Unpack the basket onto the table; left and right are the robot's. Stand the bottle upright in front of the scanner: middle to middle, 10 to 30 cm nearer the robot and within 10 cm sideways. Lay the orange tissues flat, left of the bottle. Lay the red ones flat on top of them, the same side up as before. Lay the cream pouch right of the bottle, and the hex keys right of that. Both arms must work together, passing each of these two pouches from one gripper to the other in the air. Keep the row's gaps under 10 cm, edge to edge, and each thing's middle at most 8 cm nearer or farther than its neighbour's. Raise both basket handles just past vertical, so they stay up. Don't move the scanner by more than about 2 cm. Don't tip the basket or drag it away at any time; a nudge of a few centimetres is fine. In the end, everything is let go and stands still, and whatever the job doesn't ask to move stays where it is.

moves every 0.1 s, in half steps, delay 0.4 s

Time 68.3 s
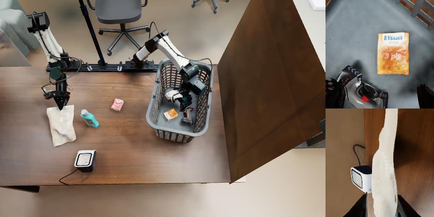C563 R360773388503541409499591541031 L527766390472590465450517585076

R496558520518504498500 L470528498506502514500
R498550518516504498500 L478520500504502512500
R498534520512504498500 L486508500500500508500
R496524522512504498500 L492500500
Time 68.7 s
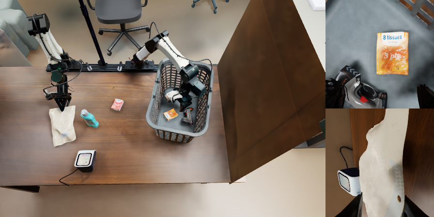C563 R359779389502547412499588547039 L527766390472590466450516585076

R496520536516504498500 L494498500
R496508542514504498500 L498496498
R500496532506504496500
R500496530508504496505
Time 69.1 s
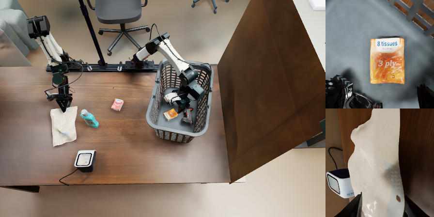C563 R359785391502554416499584554040 L524770390467589469450512586076

R496506534512506498505
R498500530510506498500
R502494522506504498500
R500492518506504498500
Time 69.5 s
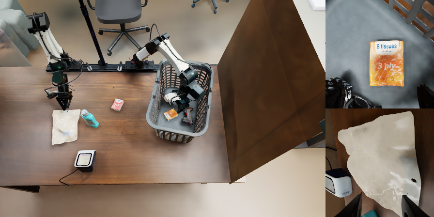C563 R359785395502558419498581558041 L524770389466589468450512586076

R500490516504506498500
R500490516504506498500
R500496512502506498500
R498500506
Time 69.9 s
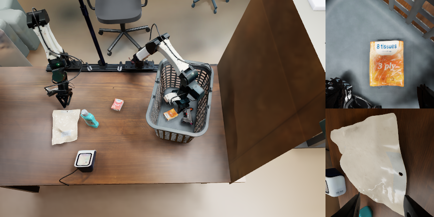C563 R359784399501563423498577563045 L524770389466589468450512586076

R498506506
R498508506
R498508506
R496508506
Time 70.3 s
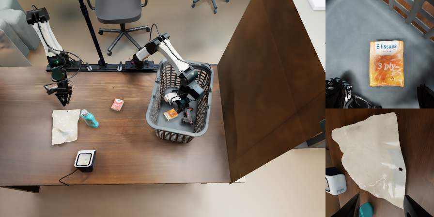C563 R359782401502564423499577564045 L524770389466589468450512586076

R494508504
R494508504
R494508504
R496508504
R496508504
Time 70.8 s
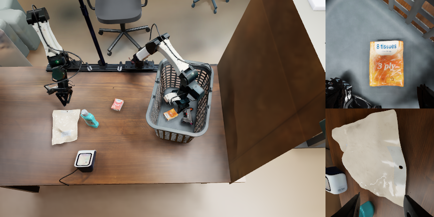C563 R360782401502564423500577564045 L524770389466589468450512586076

R498508506
R498508504
R500506504
R498478514508498502500 L498506500498498502500
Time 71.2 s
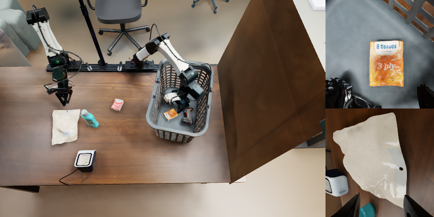C563 R359782401500564423501577564045 L524770389466589468450512586076

R498448524514498500500 L496512500
R506426506504498496500 L494514502
R518396484494498490500 L492524500496494506500
R514404496502498492500 L488536498492490510500
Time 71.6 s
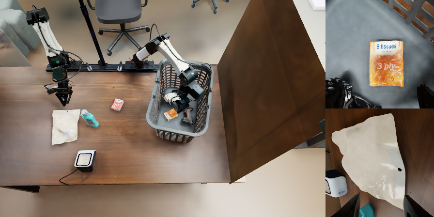C563 R359782401500564423501577564045 L524770389466589468450512586076

R514414498502498492500 L482548498492488512500
R518422490496498490500 L478548496492490512500
R516450490494498492500 L478540490494492510500
R514468492494496492500 L478536488494494508500
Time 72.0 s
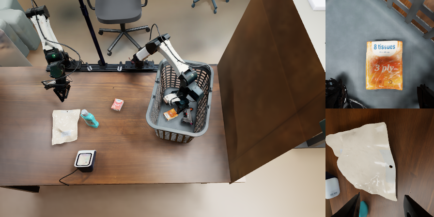C563 R357776407497574433498567574045 L523774390465588468449511585076

R512474494496496492500 L482532486496496506500
R512474494496498492500 L478534488498498506500
R512474494494498492500 L482530490
R510474492494498494500 L482530494
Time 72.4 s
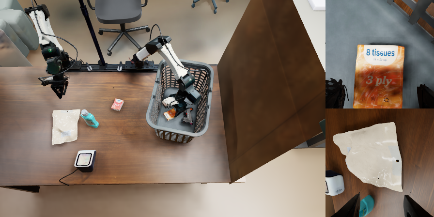C563 R357768407497575434499566575045 L521783389464586464444511582076

R510478494496498494500 L486524498
R506488496 L488522498
R504496500 L490520500502500506495
L490520500500500504495
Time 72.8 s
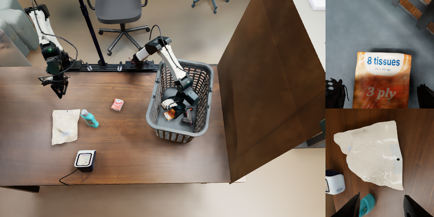C563 R358768407497575434499566575045 L519786387464585462443512581076

L490520500500500504491
L490518500502502506491
L492514500502502504491
L496508498500500502491
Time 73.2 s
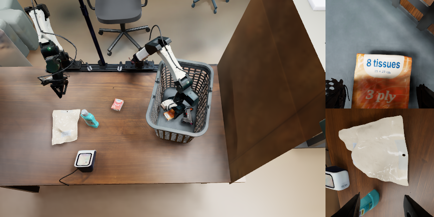C563 R359765406500574432500568574045 L519787387464585462443512581073

L500500498498500500491
L500498500500500500491
L500500500500500500491
L500500500500500500491
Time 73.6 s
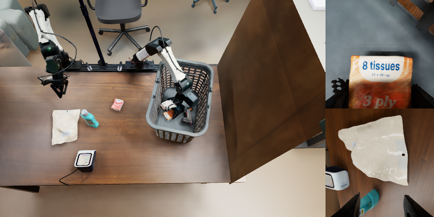C563 R359765406500574433500567574045 L518789387463585463443510581062

L500498500500500500495
L500498500500500500495
L500490500500500500495
L500480500500500500506
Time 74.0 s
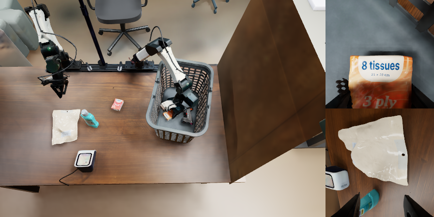C563 R359765406500574433500567574045 L517789387462585463443510581054

L504456498
L506434494496498498500
L514432486492498494500
L518424482488496492500
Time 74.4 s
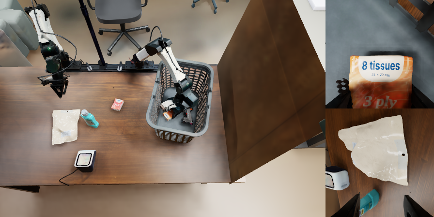C563 R359765406500574433500567574045 L517789387462585463443510581054

L518420484488496492500
L518416484488496492500
L518420484486494492500
L518428486488494492500
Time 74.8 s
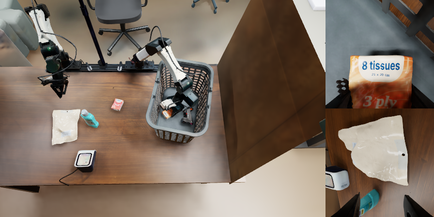C563 R359765406500574433500567574045 L516786389460585466442506581054

L518434488488496492500
L518436488490496492500
L516436490490496492500
L518434490488496492500
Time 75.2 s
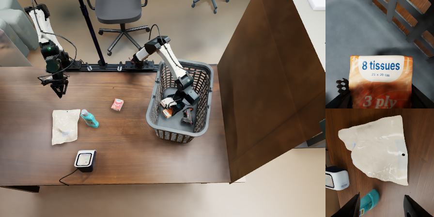C563 R359765406500574433500567574045 L516781388460584464441507581054

L518438490488496492500
L516444490488496492500
L514450492490496492500
L514452492490498492500
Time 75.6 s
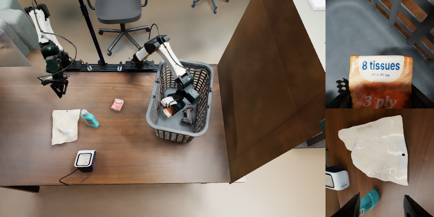C563 R359765406500574433500567574045 L517778387460584463440507580054

L514454494492498492500
L514454494490498492500
L514460494492498492500
L510476496494498494500
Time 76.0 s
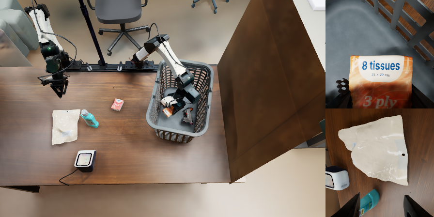C563 R359765406500574433500567574045 L517776387460584462440507579054

L508492500
L504504504
L502506504
L502504504
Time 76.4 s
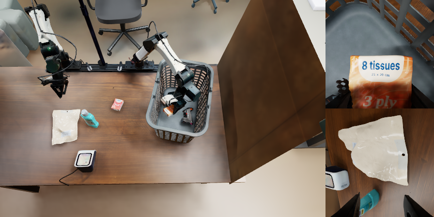C563 R359765406500574433500567574045 L518771385463583459440513579054

L502506504
L500504504
L500504502
L498504502
L498504502
L498504502
L498504502
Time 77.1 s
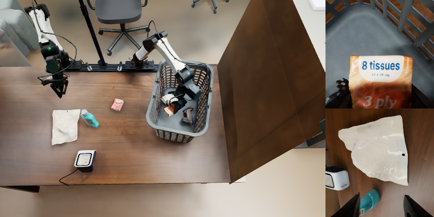C563 R359765406500574433500567574045 L518770385464583458439513578054

L502458500498494502500
L508412496494486504500
L514366486486480502500
L518338478476476500500
L504334480476476502500
L494342482478476506500
L480350486478474510500
L468354490478474512500
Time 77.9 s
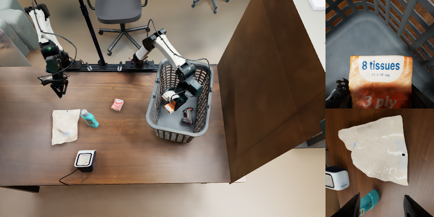C563 R359765406500574433500567574045 L519759386465582456434512574054

L444360496476474514500
L426366499476474514500
L412394501480478514500
L404430501486482518500
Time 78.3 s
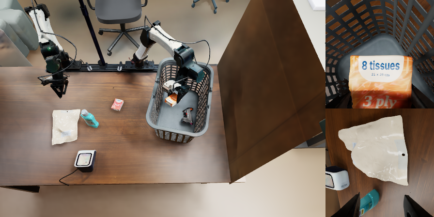C563 R359765406500574433500567574045 L519737384469577444426517565054

L408462501494482520500
L410484499498484520500
L410496501502484516500
L412500503504484512500
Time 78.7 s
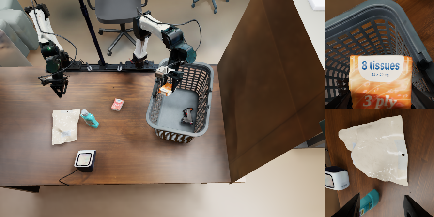C563 R359765406500574433500567574045 L509713386477567429417524550054

L444506502504486508500
L450518500506484506500
L444530496508486504500
L424536497510486504500
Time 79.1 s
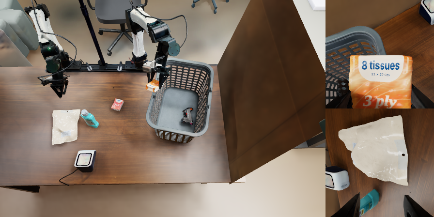C563 R359765406500574433500567574045 L493708387476561425412520544054

L450526496508486502500
L458534496508484500500
L456546492508484500500
L440558492512486500500
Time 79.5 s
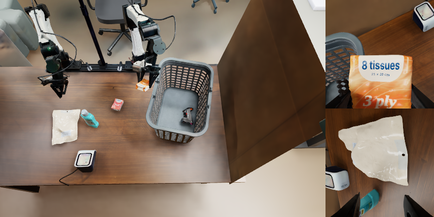C563 R359765406500574433500567574045 L482709387477561424410517541054

L462544494510488500500
L470548490508486498500
L468558486508486496500
L452572486510488496500
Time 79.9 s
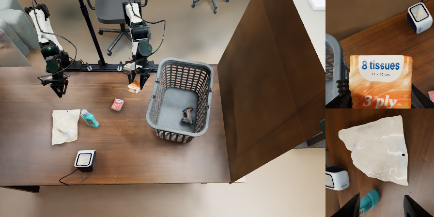C563 R359765406500574433500567574045 L473712388478562424409515538054

L470556490510488496500
L478558488510486496500
L476562482506486494500
L466582482510488494500
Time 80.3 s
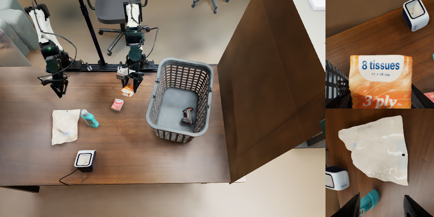C563 R359765406500574433500567574045 L463721387479565427408512537054

L478568488510490494500
L482572484512490494500
L478580478512490492500
L468598476514490492500
